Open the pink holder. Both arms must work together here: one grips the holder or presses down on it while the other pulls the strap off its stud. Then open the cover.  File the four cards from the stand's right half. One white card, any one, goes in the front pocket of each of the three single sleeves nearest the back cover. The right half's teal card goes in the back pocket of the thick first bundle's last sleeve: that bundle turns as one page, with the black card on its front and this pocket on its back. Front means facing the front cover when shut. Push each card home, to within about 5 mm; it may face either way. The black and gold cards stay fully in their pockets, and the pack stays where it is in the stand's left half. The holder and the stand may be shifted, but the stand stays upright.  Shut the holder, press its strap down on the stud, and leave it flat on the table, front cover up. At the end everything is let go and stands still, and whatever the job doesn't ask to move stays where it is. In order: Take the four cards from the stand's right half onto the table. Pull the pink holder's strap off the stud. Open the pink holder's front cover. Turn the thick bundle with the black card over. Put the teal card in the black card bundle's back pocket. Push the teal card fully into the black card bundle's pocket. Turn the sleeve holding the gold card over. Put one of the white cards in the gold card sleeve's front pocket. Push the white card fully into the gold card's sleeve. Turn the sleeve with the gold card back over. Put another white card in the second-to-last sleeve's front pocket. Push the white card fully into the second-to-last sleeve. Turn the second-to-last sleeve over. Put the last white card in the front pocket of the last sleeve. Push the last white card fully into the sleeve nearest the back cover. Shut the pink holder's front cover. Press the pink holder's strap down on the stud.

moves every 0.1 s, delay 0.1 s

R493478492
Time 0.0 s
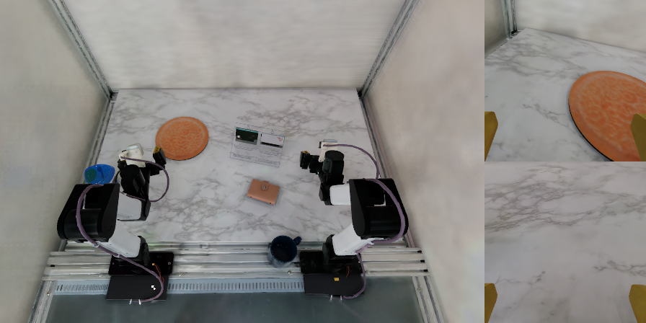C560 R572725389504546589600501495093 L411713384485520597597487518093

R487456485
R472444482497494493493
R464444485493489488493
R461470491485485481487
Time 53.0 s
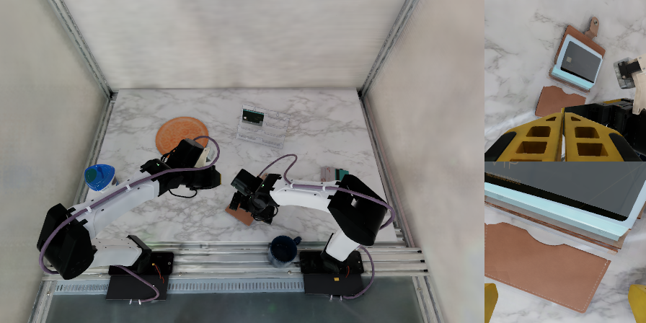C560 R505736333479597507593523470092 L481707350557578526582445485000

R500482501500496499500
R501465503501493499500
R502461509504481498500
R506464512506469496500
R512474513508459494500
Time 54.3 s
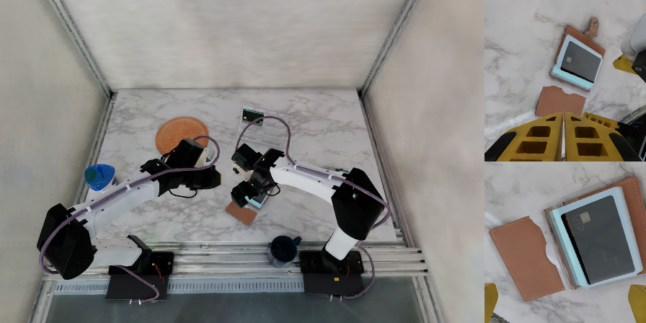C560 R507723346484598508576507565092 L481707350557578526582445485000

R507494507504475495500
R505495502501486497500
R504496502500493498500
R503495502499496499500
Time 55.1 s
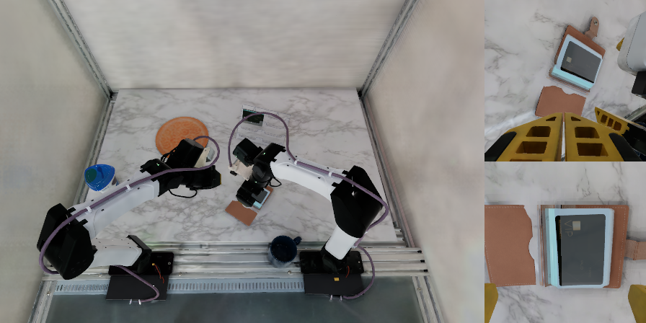C560 R509722348487599509555500583092 L481707350557578526582445485000

hold
hold
hold
hold
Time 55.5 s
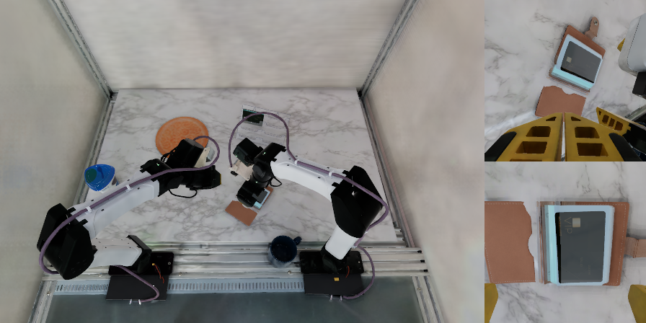C560 R509722348487599509555500584092 L481707350557578526582445485000

R503500501494499505500
R507500502487498509500
R511500502481497512500
R510501498478494514500
R506501492478492514500 L509512502500505500500
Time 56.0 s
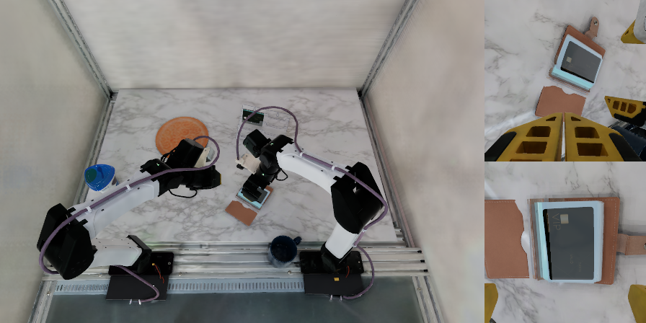C560 R513722352481598499556512582092 L481707350557578526582445485000

R503500488479491514500 L518524505500510500500
R501498487481492513500 L524532507501513500500
R502497487482493513500 L529534505501517498500
R503497488482494513500 L531531504502519497500
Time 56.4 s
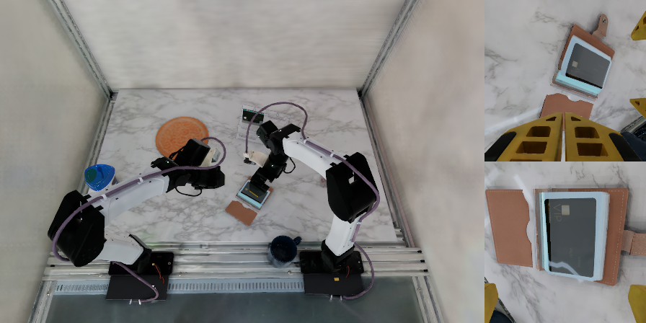C560 R516723353470594481551533580092 L485715353556580522583447482000

R504497488482494512500 L532530502502519496500
R501497488486495509500 L524518499503515496500
R501499487485495510500 L524511497504512495500
R501501487485495510500 L523507496504510495500
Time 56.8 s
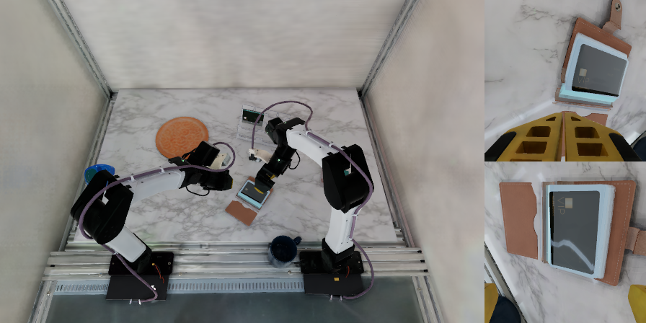C560 R518723353464588468545546577092 L491726355557581515581447474000

R503503489484496510500 L522513495502509496500
R503502488486497508500 L517513493501508498500
R500501487490497506500 L514510493501506498500
R497501487493498505500 L513507492501506497500
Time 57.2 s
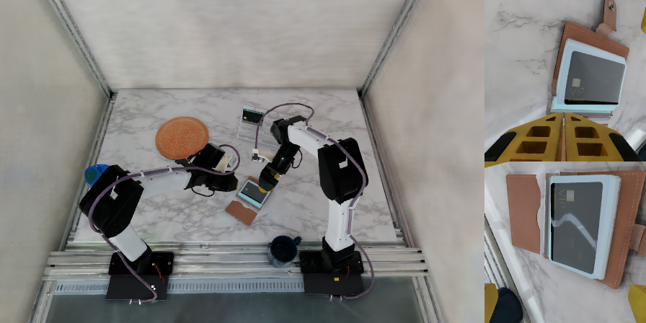C560 R520725353459581458539557572092 L495730356559579514579446469000

R496503488494499504500 L512509492500505498500
R497505489494500503500 L510512491499504499500
R497508489494500503500 L509513489499504499500
R498510489494500502500 L509512489499504499500
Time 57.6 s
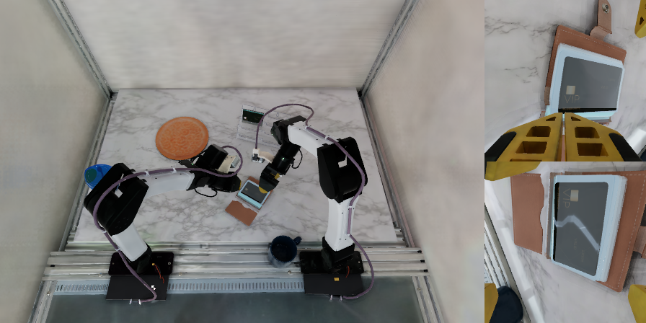C560 R520726353458580457537558572092 L498731356561578514577446467000

R498511489494500502500 L507513489499503499500
R498510490495500502500 L504513489498503500500
R498508490495500502500 L502512489497502501500
R498507490495500502500 L500511488497502501500
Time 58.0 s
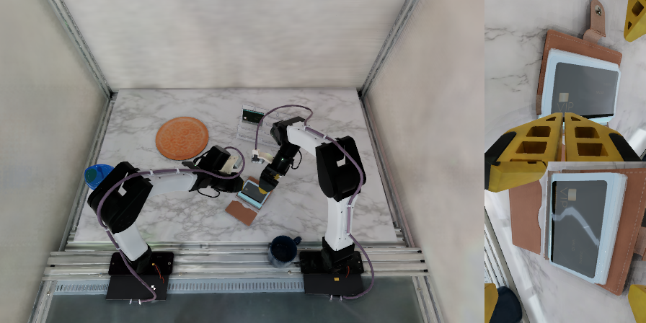C560 R520727353459580456537559572092 L500732356562577515576445465000

R498506489495500502500 L499510488497502501500
R498506489495500502500 L499510488497502501500
R498505490496500502500 L499510488497502501500
R498504491496500502500 L498510488497502501500
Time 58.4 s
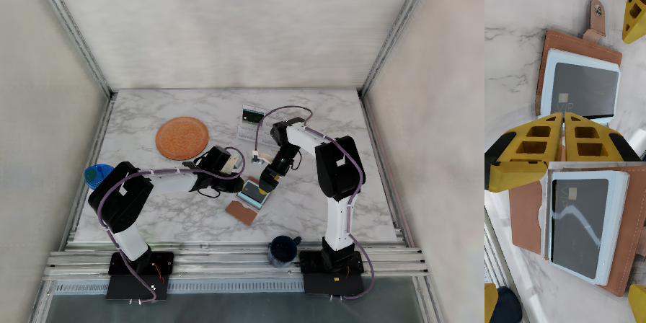C560 R520728352458579455537560571092 L501732356562577514576445465000

R498503495 L498508491497502501500
R498501497 L499504495
L501500498
hold
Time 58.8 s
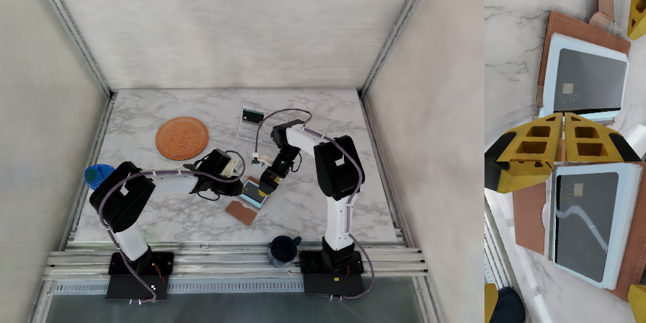C560 R520729350457577453536563569092 L500735354562578512576445465000

hold
hold
hold
hold
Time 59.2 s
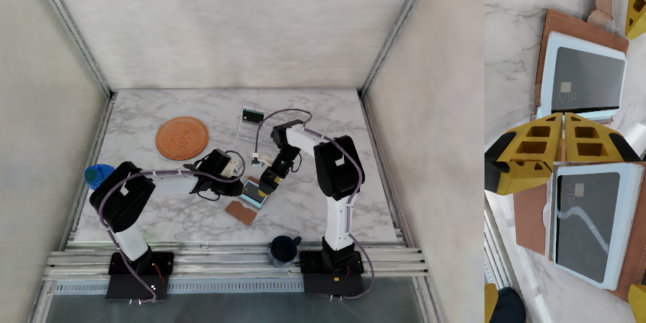C560 R519729350457577453536563569092 L500735353562578511576444465000

L497503497
L496505494
L495506493
L497506496
L500503500
L502502502
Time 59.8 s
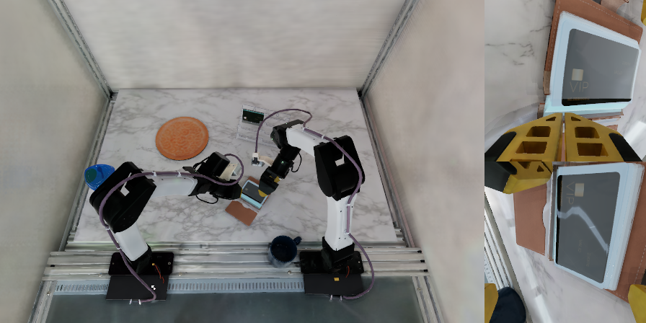C560 R519729350457577453536563569092 L499737351561579510576445466000

L501505501
L501508501
L500508500
L501504501
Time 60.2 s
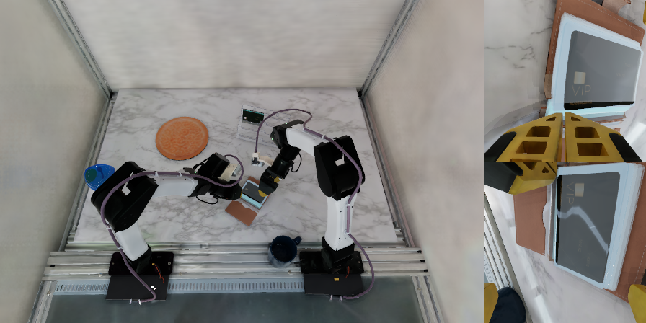C560 R519729350457577453536563569092 L499739351562578510576445466000

L501501501
hold
hold
L501497501
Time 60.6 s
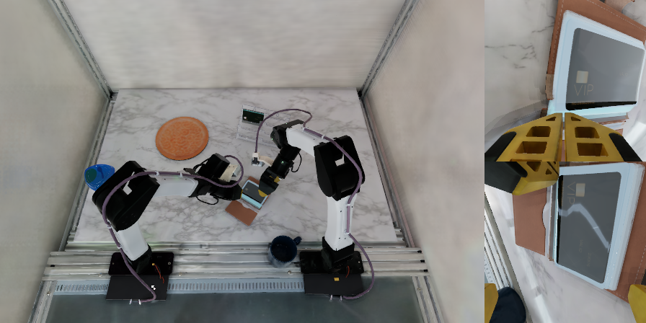C560 R519729350457577453536563569092 L499739351562578510576445466000

L501494502
L501496502
L501498503
L501501503
L501503503
L501503503
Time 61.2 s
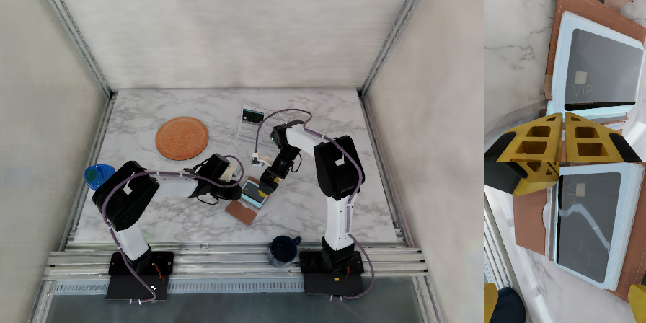C560 R519729350457577453536563569092 L499739351562578510575444465000

L501502503
L500502503
L500503503
L500502503
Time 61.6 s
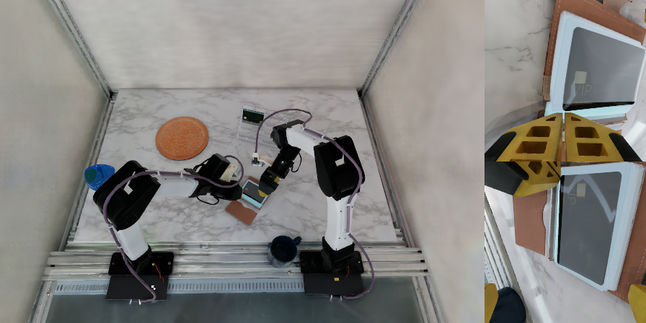C560 R519729350457577453536563569092 L500739351563577510575444465000

L499502503
L499502503
L499502503
L499502503
L499502503
L499502503
L499504503
L499506503
L499506503
L498506503
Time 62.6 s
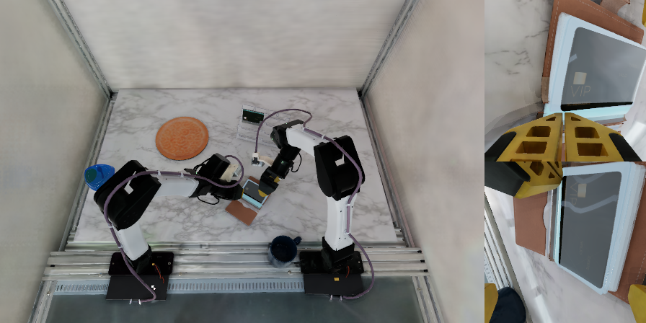C560 R519729350457577453536563569092 L500739352564577510574443465000

L497506502
L497506501
L497506502
L497506502
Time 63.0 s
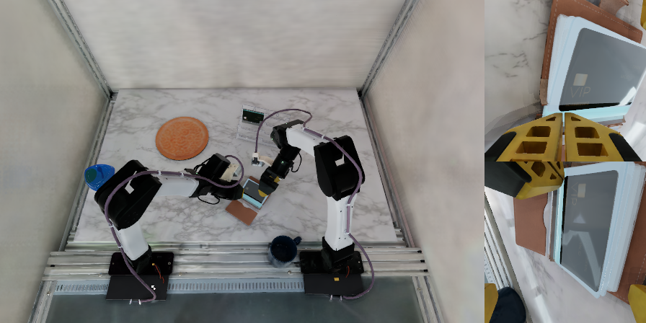C560 R519729350457577453536563569092 L500739352564576510574443464000

L497506502
L497506502
R499498498 L497506502
R498496496 L498506503
R498495496 L498506503
R497493495 L498506503
R495490495 L498506503
R495490495 L497506503
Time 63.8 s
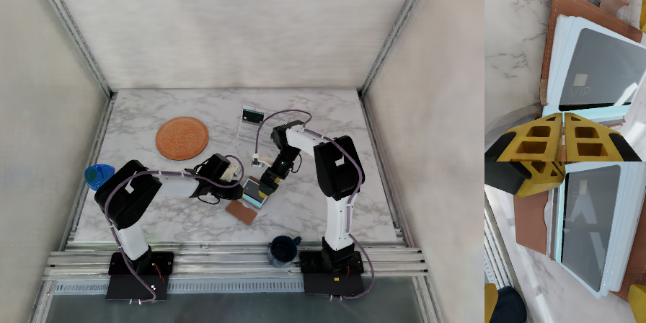C560 R520729349457577452536563569092 L501739352564576510574443464000

R496490496 L497506503
R497492497 L497506503
R498493498 L497506503500498503500
R497494498 L497506503500498503500
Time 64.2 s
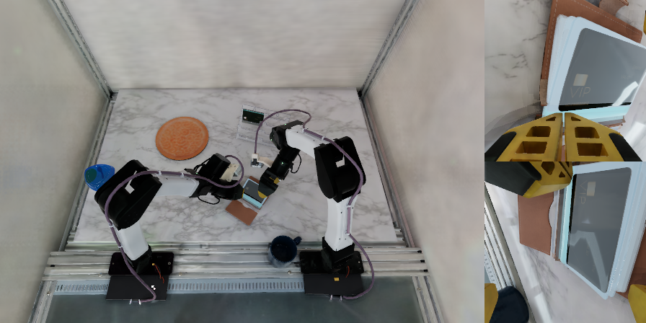C560 R519728349457577452536563569092 L501739352564576510574443464000

R497494498 L497506503
R498494498 L498506502
R498495498 L498506502
R499498499 L498506502
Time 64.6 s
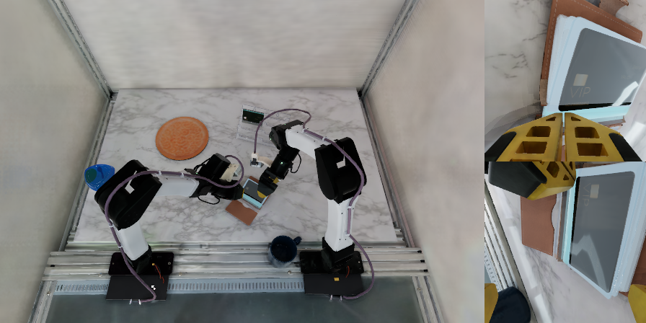C560 R518727349457577453536562570092 L501739352564576510574443464000

R500499498 L498506503
L498506502
L498506502
R499502497 L497506503
R497504496 L497506502
R496505495 L498506502
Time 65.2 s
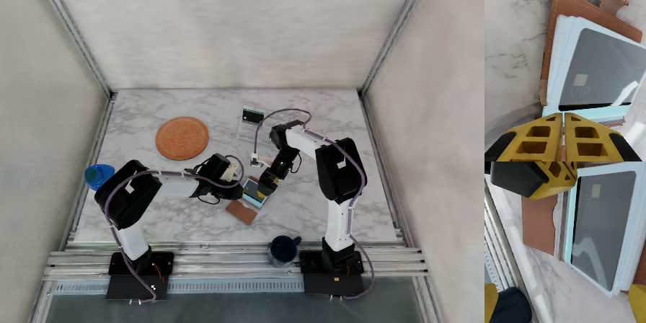C560 R519727348457577453536562569092 L501739352564576510574443464000

R495504496 L498506502
R494503498 L497506502
R493503497 L497506502
R492502495 L497506502
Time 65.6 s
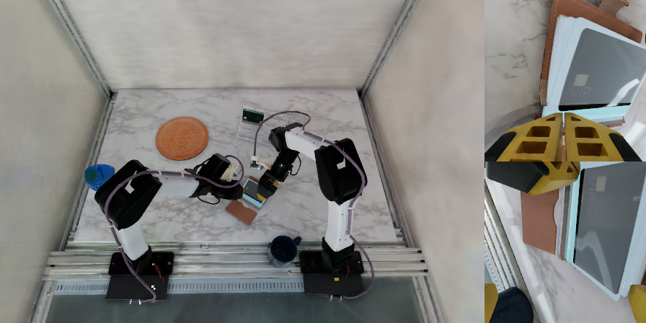C560 R519728347458577453537562569092 L501739352564576510574443464000

R491501494 L497506502
R490498494 L497506502
R491495498502501503500 L497506502
R491492499503502503500 L497506502
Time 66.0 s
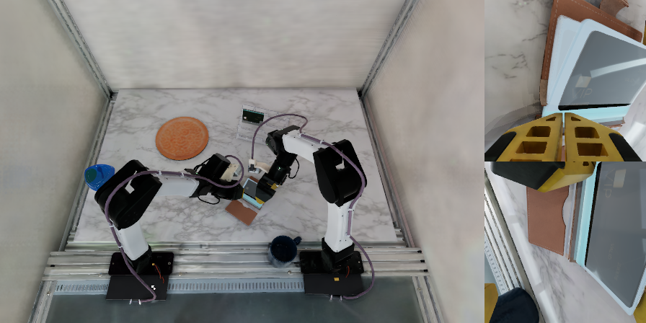C560 R517728343459577451537563568092 L501739352564576510574443464000

R491491499503501503500 L497506502
R492493501503501503500 L497506502
R494497504503501502500 L497506502
R496499505502501502500 L497506502
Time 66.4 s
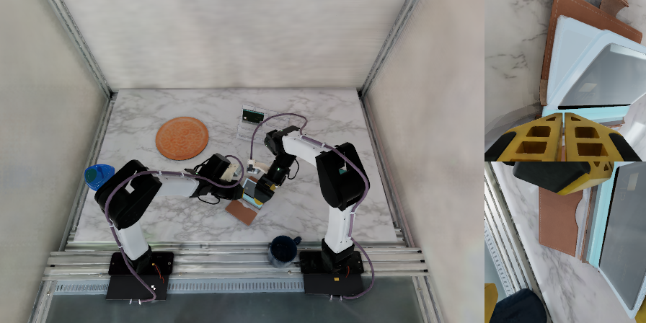C560 R516725341458577452537563568092 L501739352564576510574443464000

R496501505 L497506502
R496501505502500502500 L497506502
R496501505502500502500 L497506502
R496500505502500502500 L497506502
R497501505 L497506502
